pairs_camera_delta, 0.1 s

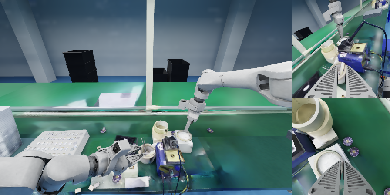R 266 217 789, -12 85 52, 53 -39 75, 8. L -26 260 564, 61 18 77, 51 66 -56, 24. Base. Camera 652, 0 -89 -46

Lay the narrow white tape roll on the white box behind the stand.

R: position x=+0 y=-1 z=+1 rotation rx=+0.0 ry=+0.1 rz=+0.0 grip=+15 | L: position x=+0 y=+0 z=+0 grip=+1 | base forward=+0 left=+0 turn_left=+0.0
